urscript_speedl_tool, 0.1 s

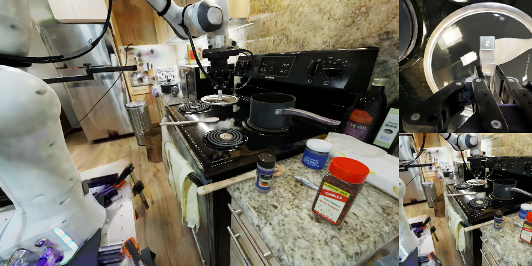R 85 154 727, 3 100 0, -99 3 11, 18. Camera 356, -3 45 89, 100 7 0

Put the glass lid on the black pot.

speedl(in_tool([0.032, -0.154, -0.069, 0.01, -0.01, 0.03]), a=5)
rq_move(255)
